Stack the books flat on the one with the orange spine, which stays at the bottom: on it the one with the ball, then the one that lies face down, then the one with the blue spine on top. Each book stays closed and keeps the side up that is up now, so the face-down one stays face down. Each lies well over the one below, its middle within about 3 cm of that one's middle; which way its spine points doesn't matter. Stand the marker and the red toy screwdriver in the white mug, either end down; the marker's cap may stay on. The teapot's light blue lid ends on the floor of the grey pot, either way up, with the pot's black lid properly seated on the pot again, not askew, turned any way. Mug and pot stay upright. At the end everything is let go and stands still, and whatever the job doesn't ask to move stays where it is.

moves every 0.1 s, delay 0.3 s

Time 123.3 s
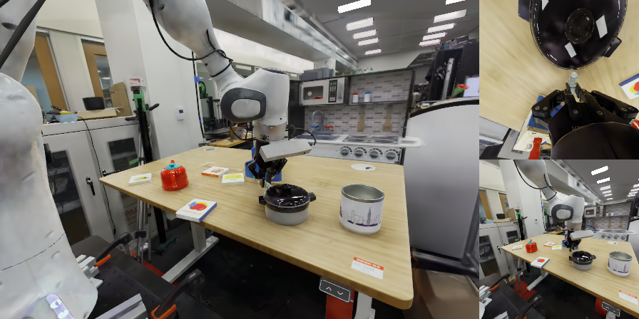C517 R518566406494598519406501466020e442430348

R555446441468502490490
R562454439465503489490
R567463437462503487490
R572470436460503486490
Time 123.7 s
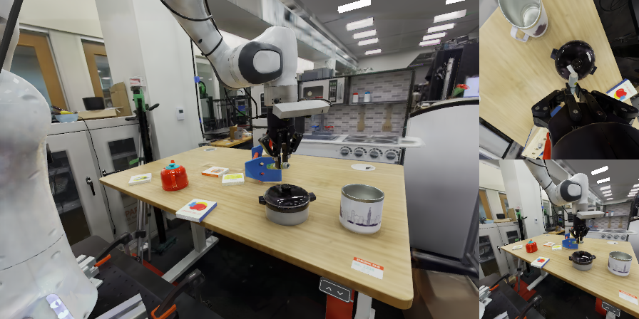C517 R532547390502600494406500466020e439426342

R571476441461502486490
R569478445462502486490
R561480454466502488490
R553480459470502488490
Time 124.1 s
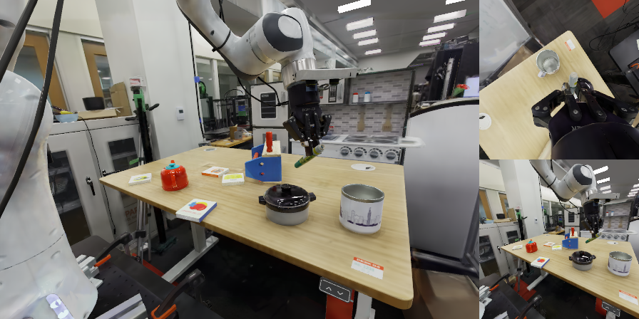C517 R550537372513592462406499466020e442430346

R542483468476502490490
R534486473480502491490
R524490480485502493490
R518492484489502494490
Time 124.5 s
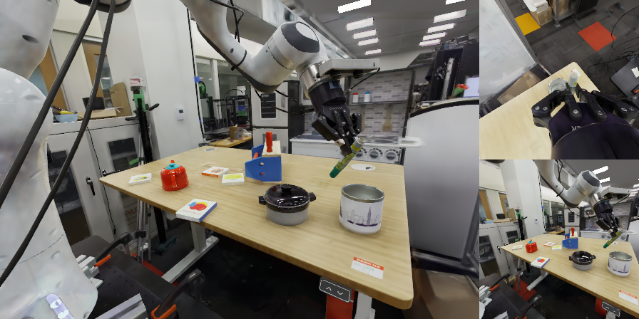C517 R563535361520579441406498466020e447437355

R512492488492502494490
R509491490493502495490
R508489491494502495490
R507488492494502495490
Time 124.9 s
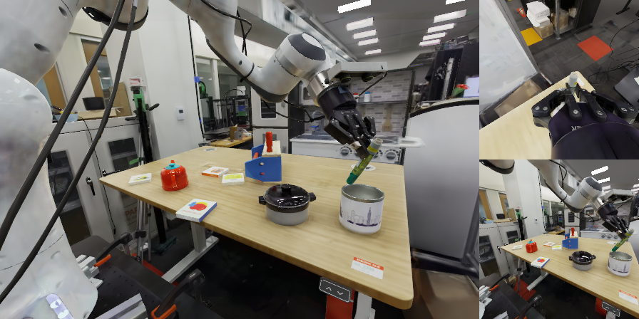C517 R569536358522572434406497466020e450442360

R507488491494502495490
R507488491494502495490
R506488491494502495490
R505490493496502496490
R503494497497501498490
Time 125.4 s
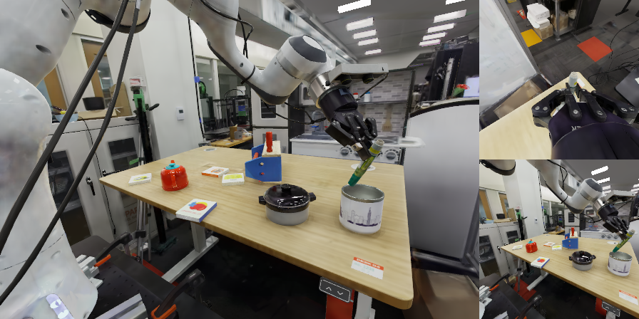C517 R570536357522570432406498467020e451443361

R501497499
hold
hold
hold
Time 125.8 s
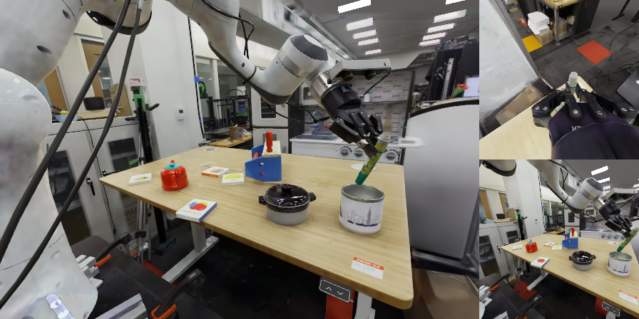C517 R571533355523567430405500468020e451444361

hold
hold
hold
hold
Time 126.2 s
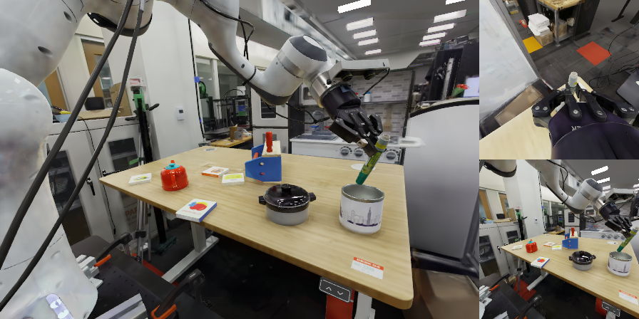C517 R571533355524566429405500468020e451444362

R499505501
R498510501
R498523503
R497535505
R497547508
R498554509
R498554508
R499551507503500500490
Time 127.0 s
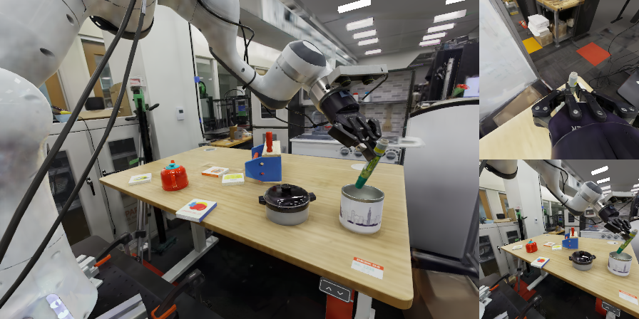C517 R570539356524565428405499468020e452447364

R499542506504501501490
R499534505505501501490
R499525505506501501490
R500519506506501501490
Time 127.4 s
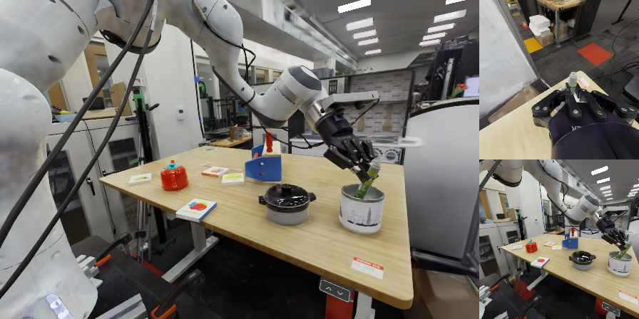C517 R570550357525563427406499467020e454452368

R500515505506501501490
R499514505506502501490
R499513505506502501490
R499512504505502501490
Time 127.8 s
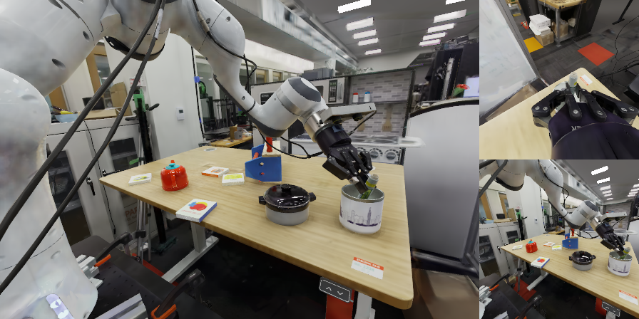C517 R570556357526563427406499467020e455455369

R500511504505501502490
R500511504505501502490
R500510504505501502490
R501508503504501501490
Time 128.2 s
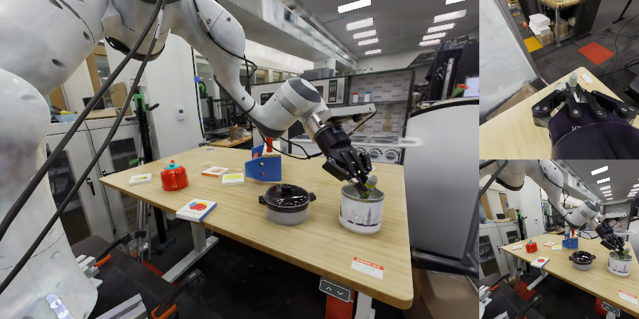C517 R570557358525563427406500467020e455455369

R501505502
R501502502
hold
hold
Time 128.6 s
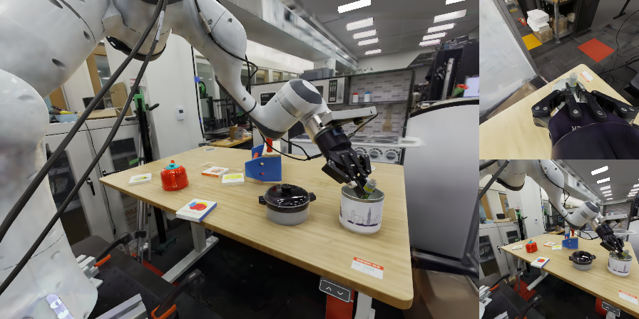C517 R570559358524566429405500468020e456455369

hold
hold
hold
hold
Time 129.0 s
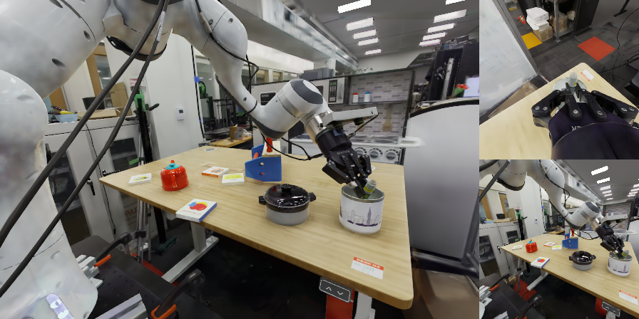C517 R570559359524567430405501468020e456455369

R500499500500500500519
R500499500500500500519
R500499500500500500519
R500499500500500500510
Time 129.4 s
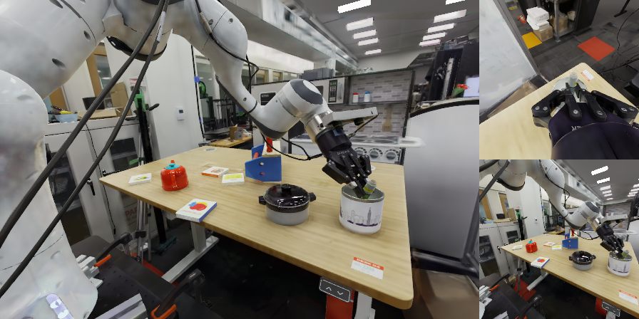C517 R570559359524567430405500468020e456455369

R499493501
R498488502
R496473506
R493459510
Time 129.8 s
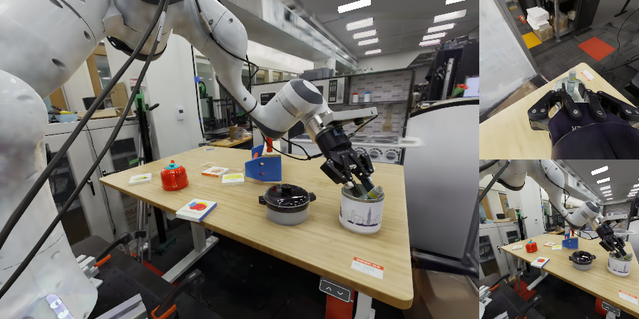C517 R570559359524567430405500468038e456455369

R486453518504502500500
R479452525509504500500
R468459535517508500500
R460466542524512500500
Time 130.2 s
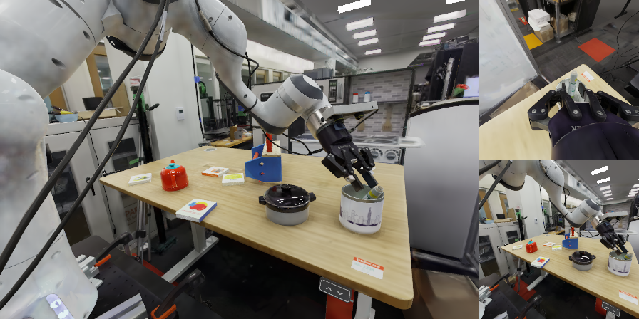C517 R571553362525566429405501468038e455453368

R452469554531515499500
R445471562536518499500
R438470567540520498500
R435470568541521498500
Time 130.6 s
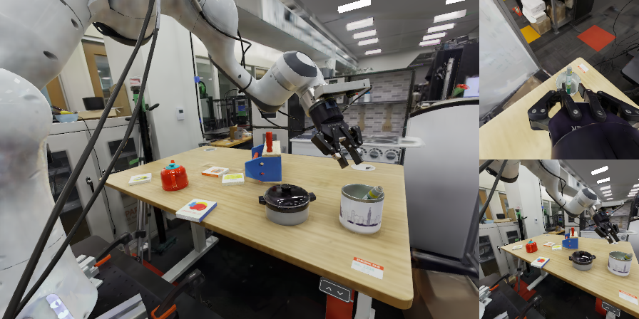C517 R565543375520579442403507477038e450445364

R433470568542521498500
R432470568542521498500
R432471567542521499500
R432472565541521499500
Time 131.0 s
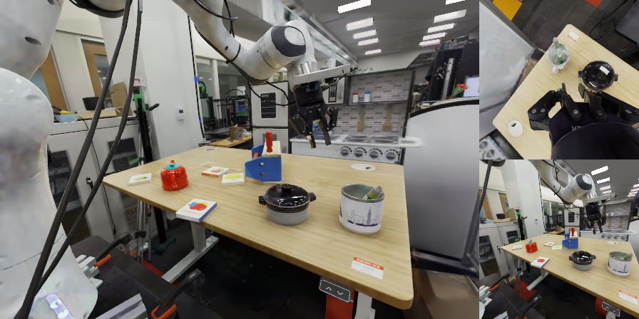C517 R552535398514596474401514500038e444435355

R436474559538519499500
R439475552535518500500
R447481543529515500500
R454485535524513501500
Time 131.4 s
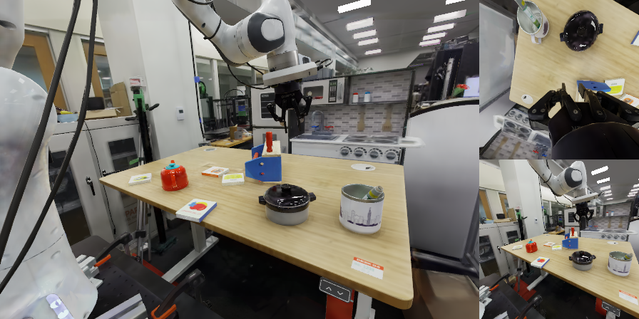C517 R537527420515598513404512525038e437427344

R464492526518509501500
R473498520513507501500
R480501513509505501500
R485502508506503501500
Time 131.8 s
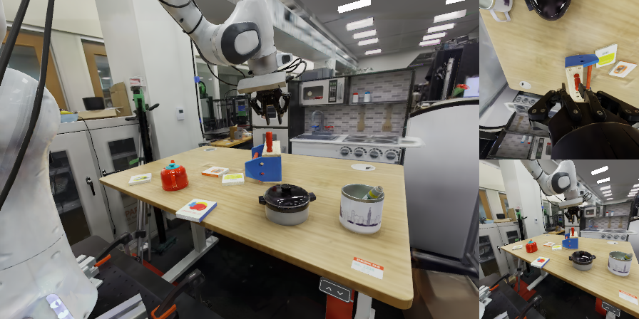C517 R527524434520591536408504539038e432423338

R488502505504501501500
R490502503
R492501502
R492501502
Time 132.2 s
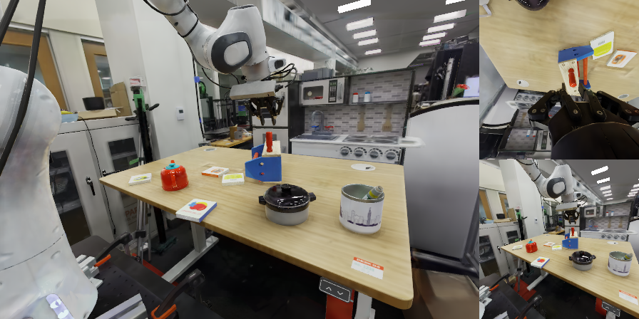C517 R524525437520589541410501543038e431423338

R492500502
R493500502
R493500502
R493500501
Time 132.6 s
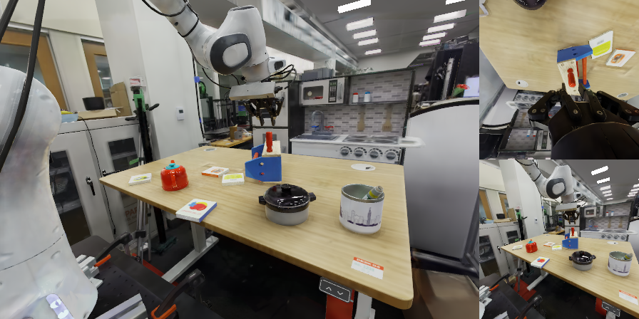C517 R524525437520589542410500544038e431423338

R494500500
R496499499
R498497499
R499496498
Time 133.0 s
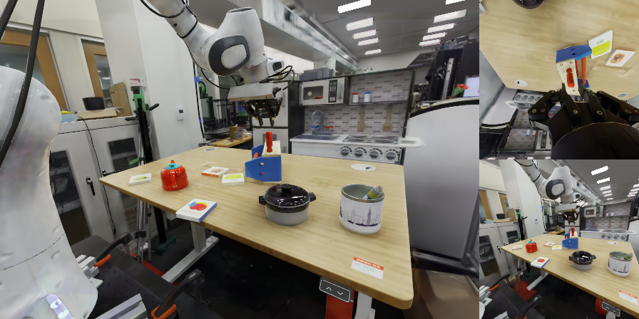C517 R523526438520588542410500543038e431423338

R499496499
R499496499
R499497498
R499498498
R498499498
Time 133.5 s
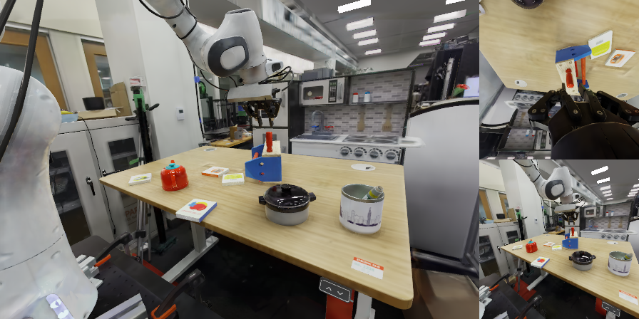C517 R522526438520588542410500543038e431423338

R498500498
hold
hold
hold
